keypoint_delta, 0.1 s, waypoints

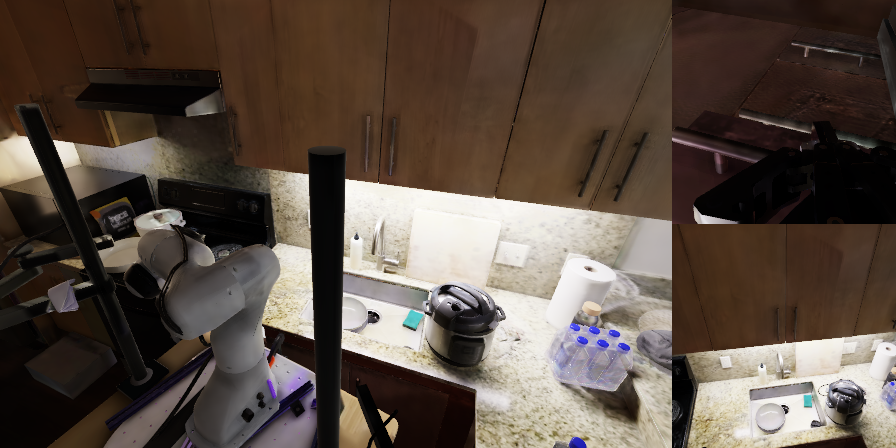R -484 1122 982, 32 93 18, -92 27 28, 0. Camera 1182, 0 48 88, 100 0 0

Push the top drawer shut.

R514503526509493516502494523
